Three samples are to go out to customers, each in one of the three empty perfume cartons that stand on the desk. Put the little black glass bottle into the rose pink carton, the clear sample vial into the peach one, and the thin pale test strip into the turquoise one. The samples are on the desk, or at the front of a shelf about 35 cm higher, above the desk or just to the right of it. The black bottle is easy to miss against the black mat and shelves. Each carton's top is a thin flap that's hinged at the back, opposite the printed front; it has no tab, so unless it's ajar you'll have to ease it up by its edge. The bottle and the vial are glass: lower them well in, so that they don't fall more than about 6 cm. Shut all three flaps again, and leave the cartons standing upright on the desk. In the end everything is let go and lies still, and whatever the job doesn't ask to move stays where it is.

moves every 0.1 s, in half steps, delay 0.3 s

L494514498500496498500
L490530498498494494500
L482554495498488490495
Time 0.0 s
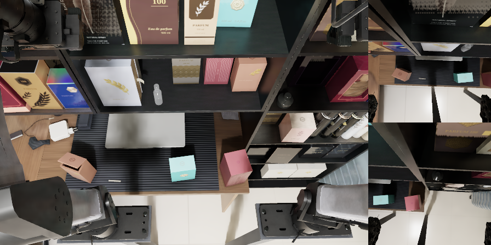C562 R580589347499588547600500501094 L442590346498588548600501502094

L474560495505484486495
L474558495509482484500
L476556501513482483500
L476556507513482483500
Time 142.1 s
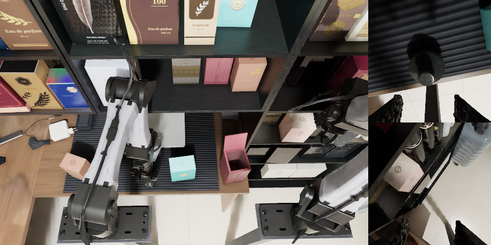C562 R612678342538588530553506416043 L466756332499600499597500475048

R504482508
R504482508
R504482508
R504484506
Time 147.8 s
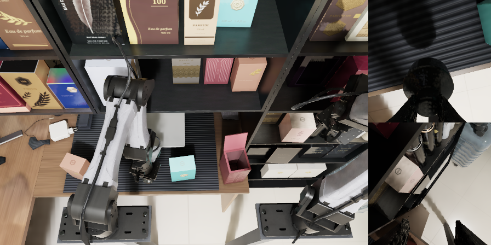C562 R614676343537588530555505417043 L466751332500600501595500468021

L561400479490550504500
L573426480488546505500
L575446478486540507500
L565462475486532507500
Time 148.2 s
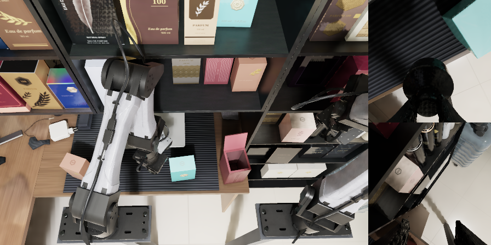C562 R614676343537588530555505417043 L474731335501600504584501446021

L569470487488528507500
L576470500492526506500
L586468506494526504500
L560470505496518504500
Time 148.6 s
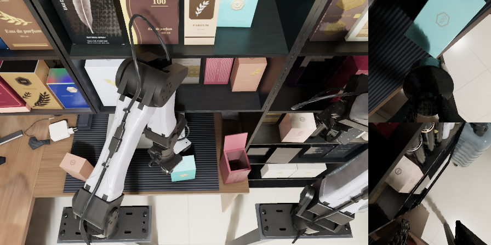C562 R614676343537588530555505417043 L487725332499600499570500429021

L556470501494516506500
L562470499492518506500
L580468506494522506500
L564472501496518504500
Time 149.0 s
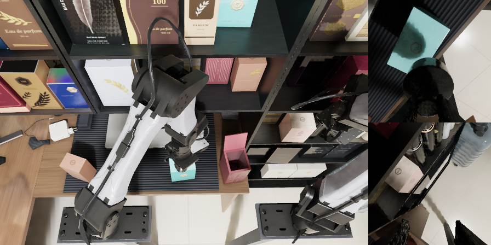C562 R614676343537588530555505417043 L499723333499600499559500419021

L557476491492518506500
L551482484490520510500
L569480489490524510500
L553488489492520508500
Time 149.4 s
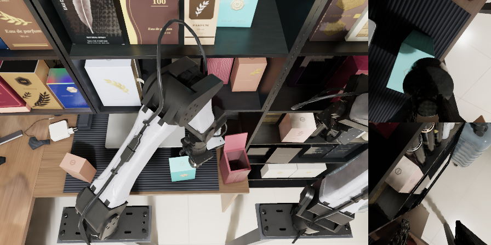C562 R614676343537588530555505417043 L511720337499600500551500414021

L545494478487522511500
L537498474485524515500
L555498479485528515500
L541494478489522512500
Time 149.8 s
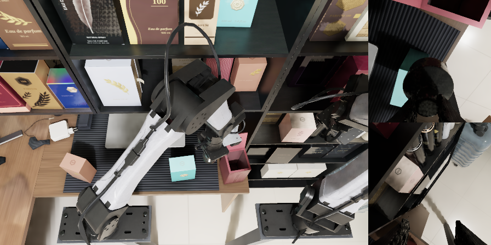C562 R614676343537588530555505417043 L524717339500600501542501409021

L543492478489524512500
L543494478487524513500
L555496485487526513500
L537496480489522512500
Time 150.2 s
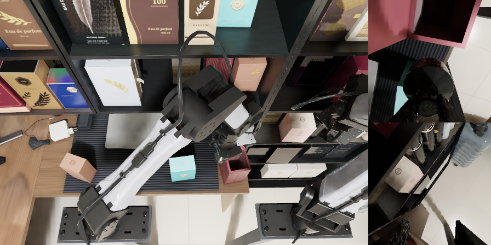C562 R614676343537588530555505417043 L535716339498600500532500405021

L525504477490518510500
L513514479490514510500
L515520487492512508500
L513522489496510506500
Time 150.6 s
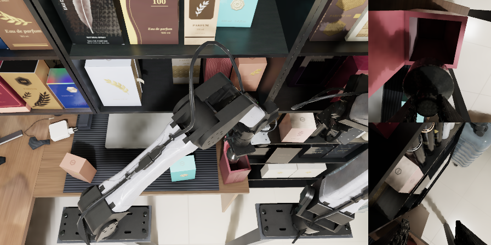C562 R614676343537588530555505417043 L545715341498600499522500403021

L511520486496508504500
L509520488498506502500
L508520490
L510518494498506500500
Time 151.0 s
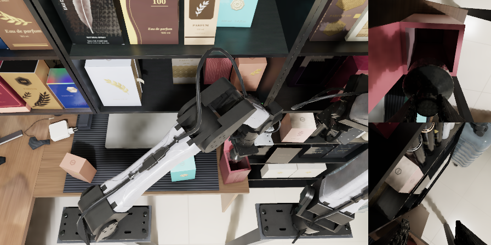C562 R614676343537588530555505417043 L549718341497600499519499402021

L516516497500506498500
L516516499500504496500
L520516501502504494500
L520512501502504494500
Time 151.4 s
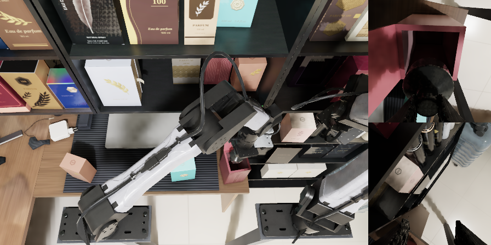C562 R614676343537588530555505417043 L549721341496600498518499402021

L518508499502504496500
L518504499
L516504499
L514504497
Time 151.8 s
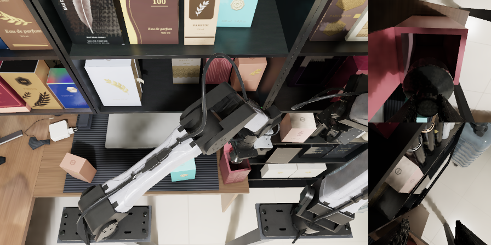C562 R614676343537588530555505417043 L549722341497600499518499402021

L512504495
L510504494
L508502496
L504500500
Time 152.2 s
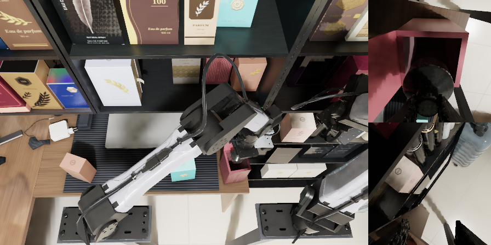C562 R614676343537588530555505417043 L550723341498600499518500402021

hold
hold
hold
L500502500
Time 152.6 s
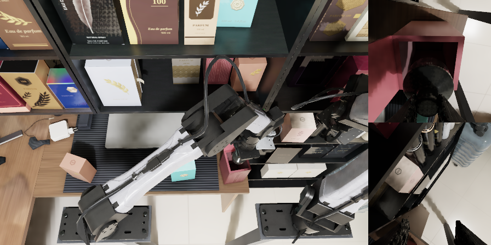C562 R614676343537588530555505417043 L551723341498600500516500401021

L500506500
L500516500
L498524500
L498542500
L498556500
L500568500
L500572500
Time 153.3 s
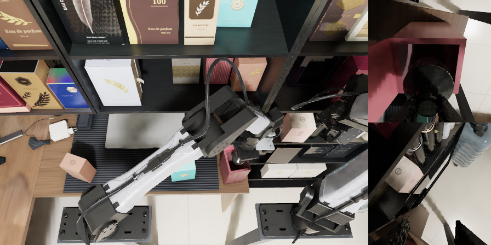C562 R614676343537588530555505417043 L551725341498600499516500401021

L500572500
L502564502
L504542504
L504534504
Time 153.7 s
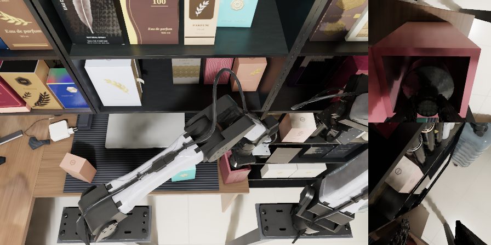C562 R614676343537588530555505417043 L551737340497600499516499401021

L506528504
L506528504
L500528500
L496524498
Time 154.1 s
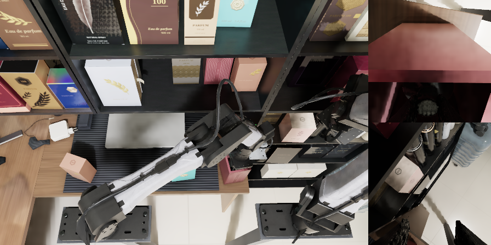C562 R614676343537588530555505417043 L550745340497600499516499401021

L496520498
L498518498
L498516500
L496514498
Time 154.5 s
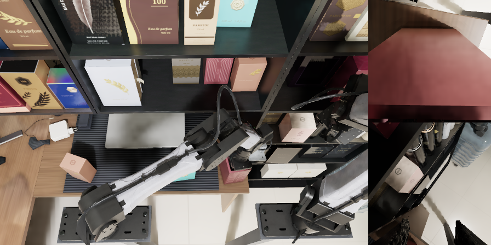C562 R614676343537588530555505417043 L551750341499600500516500401021

L492514496
L490508494
L488504491496500504500
L488500493
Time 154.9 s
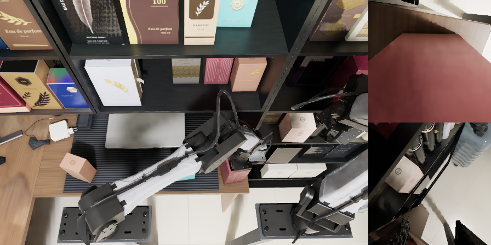C562 R614676343537588530555505417043 L552753341500600501516501401021

L488500493
L488500493
L488500493
L488500493
L488500495
L488500495
L490500494
L492500494
L494500496
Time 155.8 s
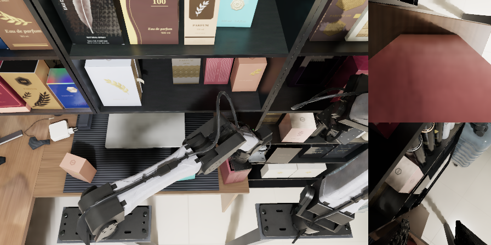C562 R614676343537588530555505417043 L552754341500600500516500401021

hold
L502496502
L504496502
L504496504
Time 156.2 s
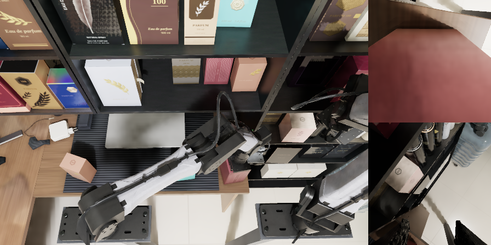C562 R614676343537588530555505417043 L551754340499600499516499401021

L504496502
L504496504
L504496502
L504496502
L504496502
L504496502
L504496502
L504496502
L504496504
L504496502500500500514
L504496502500500500506
L502496502
L502498502
L502498502
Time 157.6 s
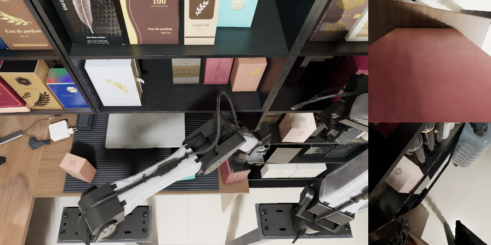C562 R614676343537588530555505417043 L551754340498600499516499401028

L504496502
L502498502
L504498504
L504500504
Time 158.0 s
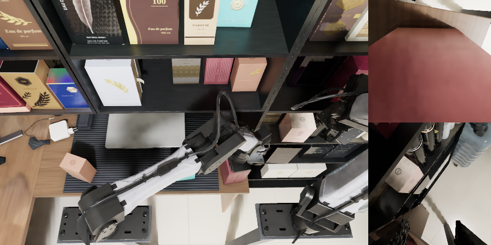C562 R614676343537588530555505417043 L550754340498600499516499401028

L504500504
hold
hold
hold
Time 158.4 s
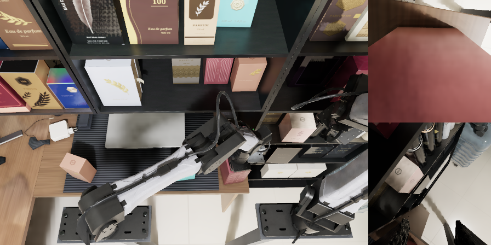C562 R614676343537588530555505417043 L551753340498600498516499401028

L506492504502502498500
L512482507502500496500
L512456509
L514428511504500496500
L517400513504500494500
L525386517506500490500
L521382517506500490500
L515382511504500492500
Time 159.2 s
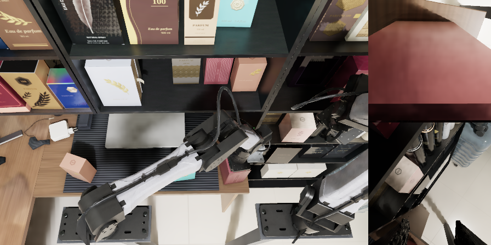C562 R614676343537588530555505417043 L549749339496600497515498401028

L506382502504500496500
L498380498
L494374502504506496509
L494370508506512492509
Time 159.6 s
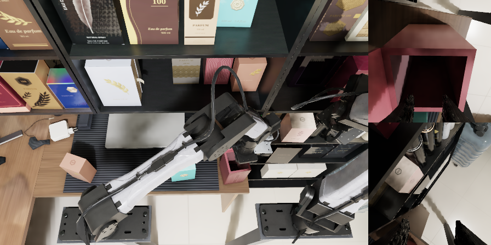C562 R614676343537588530555505417043 L552730341499600499515499401028

L491410520518512497513
L491450528528510501508
L482502535540502508510
L476530539545498512506
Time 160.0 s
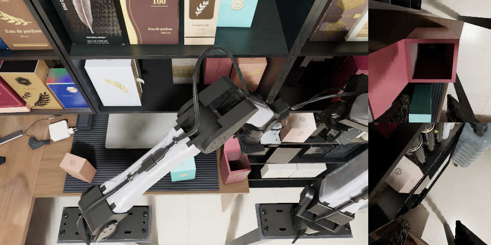C562 R614676343537588530555505417043 L553713342503600501513501401036

L486526535542496510500
L498522536540496506506
L498528532538494506506
L489536527534492508500
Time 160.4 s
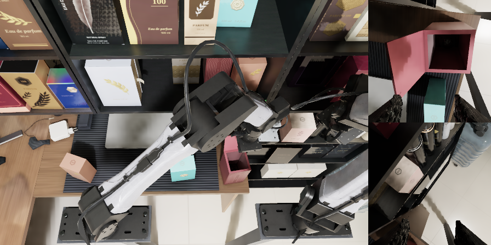C562 R614676343537588530555505417043 L550708346499599515510515402049

L481544519530490509500
L475548513524490509500
L475548511522490509500
L477544511524492509500
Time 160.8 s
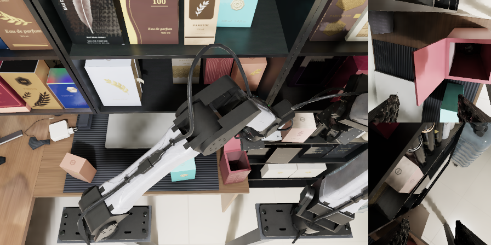C562 R614676343537588530555505417043 L553707351499596529510529405054

L479544511524492509500
L482540505520492507500
L484536503514494505500
L486528503512494503500
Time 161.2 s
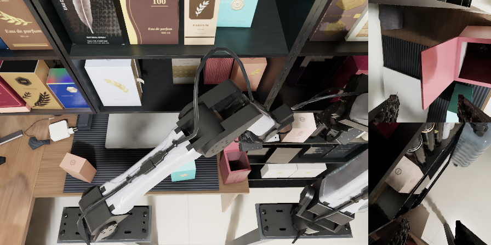C562 R614676343537588530555505417043 L552709353496593537511537408054

L486526501510494502500
L486528499508494502500
L486528499508496502500
L486526495506496504500
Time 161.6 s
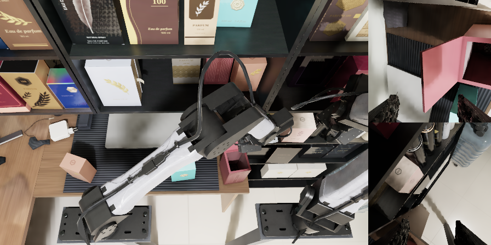C562 R614676343537588530555505417043 L551711354493591542511542410054

L488520495
L494510498
hold
hold
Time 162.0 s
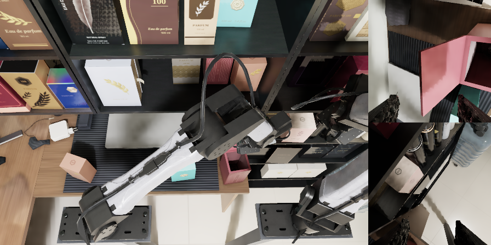C562 R614676343537588530555505417043 L550714354492589544512545411054

hold
hold
hold
L498512506
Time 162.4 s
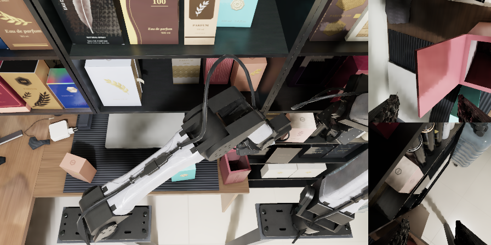C562 R614676343537588530555505417043 L549715354491589545513546412054

L495524512
L495542520
L499554530
L509542524
L515524521502502494500
L520502505502502494500
L524492495502502492500
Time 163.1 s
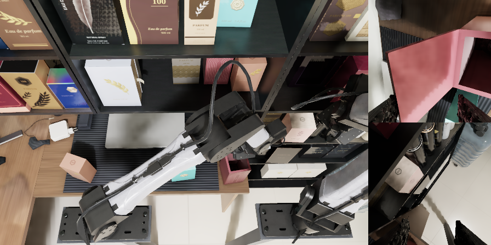C562 R614676343537588530555505417043 L547723353489589544511545411055

L525486477502502494500
L522482463
L523480441
L527472433
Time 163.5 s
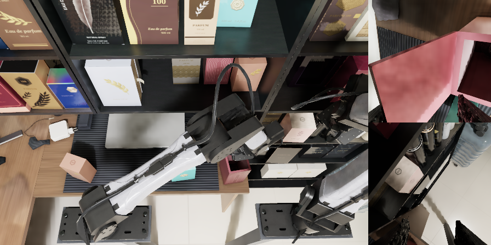C562 R614676343537588530555505417043 L547725353489589544512545412055

L535474434502500492500
L541478438504498490500
L542494450505496488500
L538508460505496488500
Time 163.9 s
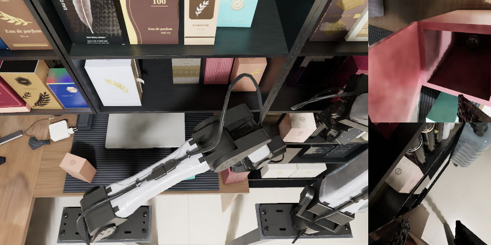C562 R614676343537588530555505417043 L547729341488589543509544411055

L527512475502494492500
L519528487502496494500
L514534495502496496500
L514532497
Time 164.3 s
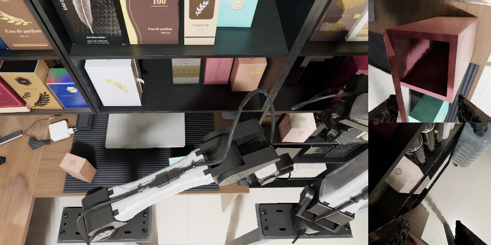C562 R614676343537588530555505417043 L551730332490589545510545411055

L518522497
L520516501
L522512503
L522512505
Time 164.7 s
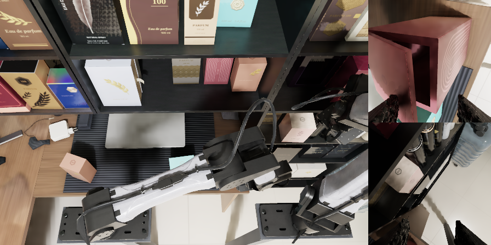C562 R614676343537588530555505417043 L550736330490589545511546412055

L520512505
L518508505
L518508505
L518510505
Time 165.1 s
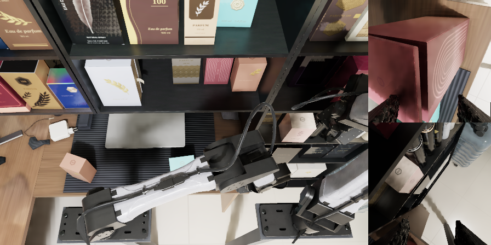C562 R614676343537588530555505417043 L550739329489589545512546412055

L520506505
L518504505
L516504505
L516504503
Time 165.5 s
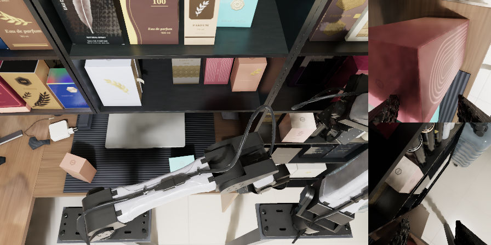C562 R614676343537588530555505417043 L550740329489588546512547412055

L516504503
L518504503
L516504503
L514504501
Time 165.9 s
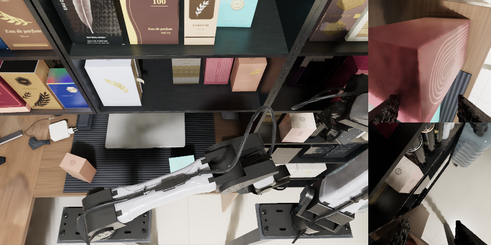C562 R614676343537588530555505417043 L550740330489588546511547413055

L512504501
L512504501496500496500
L512504501496500496500
L512504501496500496500
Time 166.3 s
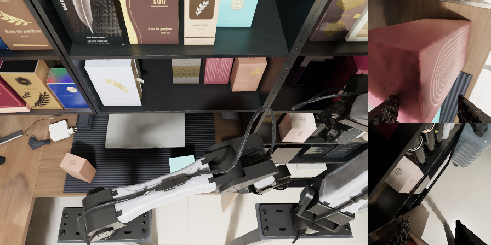C562 R614676343537588530555505417043 L551740330489588547512548413055

L512492499496500496500
L512480497496500496500
L502452494496498496507
L492424492496496496507
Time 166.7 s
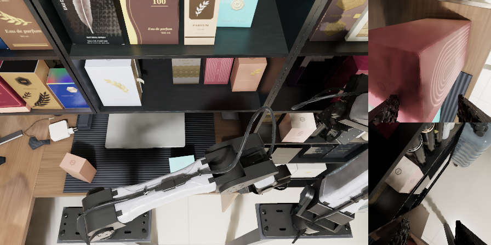C562 R614676343537588530555505417043 L551740330489588547511548413055

L464396498496490496516
L459372512500484490513
L451366524503478486520
L440372531503474484514
L444396533503476486513
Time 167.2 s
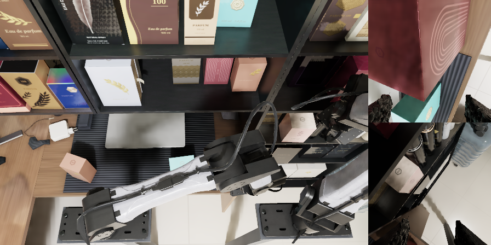C562 R614676343537588530555505417043 L544737327485588544510546412067

L453418526503480488507
L483444517502488490500
L500460510502492492500
L510468510502494492500
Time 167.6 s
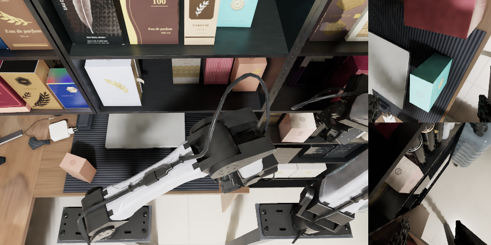C562 R614676343537588530555505417043 L533720329483588543520546414090

L510468510502496492500
L510468510502496492500
L510468510502496494500
L508470510500498494500
